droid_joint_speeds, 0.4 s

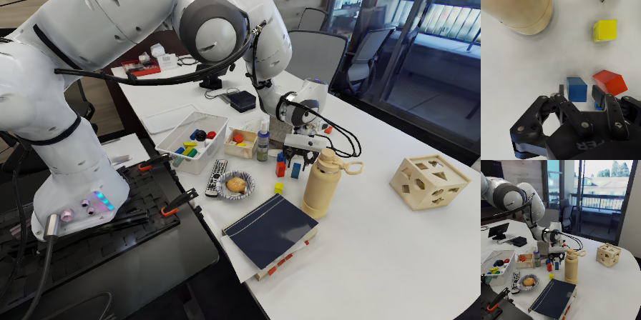R joints -19 63 11 -85 -23 141 -33, 650 -115 54, -9 -5 -99, -60 80 1, 54. Camera 81 -543 684, 43 62 -66, 82 -57 0

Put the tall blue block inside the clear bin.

[-0.01, 0.00, 0.01, -0.01, -0.02, 0.01, 0.02, 0.88]
